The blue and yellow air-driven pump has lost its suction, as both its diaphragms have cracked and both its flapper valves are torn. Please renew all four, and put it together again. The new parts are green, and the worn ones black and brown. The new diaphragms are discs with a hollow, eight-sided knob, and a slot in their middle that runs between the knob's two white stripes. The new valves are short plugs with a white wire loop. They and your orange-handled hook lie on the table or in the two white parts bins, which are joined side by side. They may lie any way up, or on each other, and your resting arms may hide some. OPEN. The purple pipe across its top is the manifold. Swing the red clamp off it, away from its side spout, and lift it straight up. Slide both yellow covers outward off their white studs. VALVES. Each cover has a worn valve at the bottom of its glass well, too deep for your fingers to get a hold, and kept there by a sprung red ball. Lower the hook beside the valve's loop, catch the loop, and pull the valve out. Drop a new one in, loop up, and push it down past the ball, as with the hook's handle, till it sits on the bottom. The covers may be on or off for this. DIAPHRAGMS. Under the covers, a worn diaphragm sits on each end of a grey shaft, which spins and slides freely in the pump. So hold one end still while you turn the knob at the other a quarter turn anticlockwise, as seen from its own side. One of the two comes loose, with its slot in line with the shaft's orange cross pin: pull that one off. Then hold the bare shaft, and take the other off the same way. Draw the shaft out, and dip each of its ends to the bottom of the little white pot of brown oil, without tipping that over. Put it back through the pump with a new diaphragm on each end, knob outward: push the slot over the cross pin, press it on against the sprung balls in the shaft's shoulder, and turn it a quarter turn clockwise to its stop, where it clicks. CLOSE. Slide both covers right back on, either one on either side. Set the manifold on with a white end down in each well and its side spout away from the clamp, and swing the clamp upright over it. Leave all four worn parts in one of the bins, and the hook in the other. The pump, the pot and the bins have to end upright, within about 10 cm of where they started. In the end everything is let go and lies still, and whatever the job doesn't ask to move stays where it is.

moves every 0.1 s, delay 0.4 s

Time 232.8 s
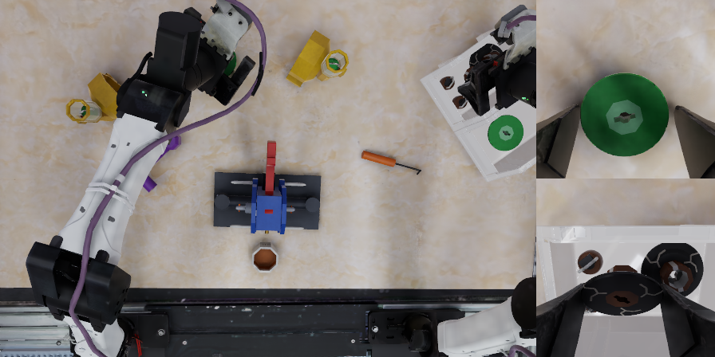C597 R601684277467582547583501556070 L482691285540580545576498435089

L499498500
hold
hold
hold
hold
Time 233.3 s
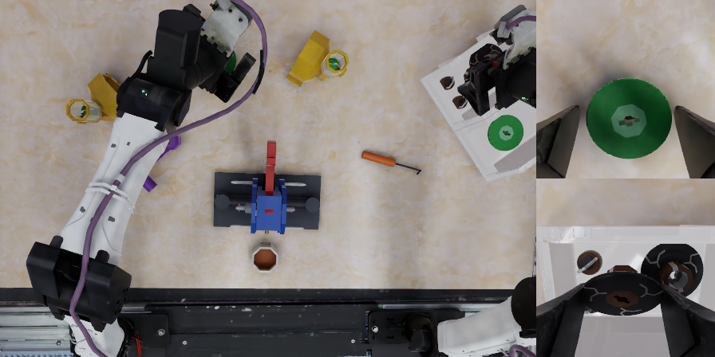C597 R601684277467582547582501557070 L482690286540579547576500435089

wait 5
L500499500500500500460
L500499499500500500460
L500499499500500500460
L500499499500500500460
L500499499500500500460
L500499500500500500460
L500499500
hold
